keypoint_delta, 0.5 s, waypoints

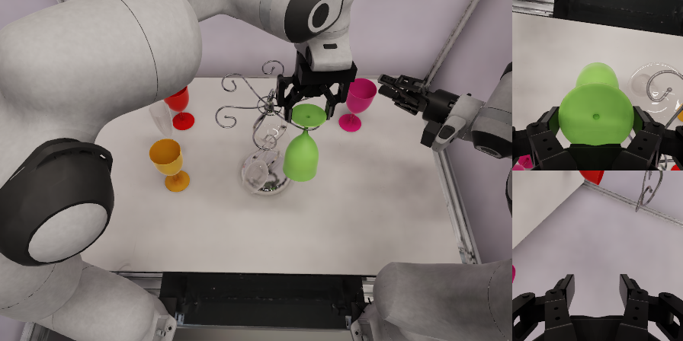R 307 628 594, -77 12 62, -33 -91 -23, 47. L 105 574 462, -1 98 -20, -99 -4 -11, 72. Camera 947, 0 87 50, 100 1 0

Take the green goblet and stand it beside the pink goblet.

R502488487500505500492501490 L502500501540501504460499495
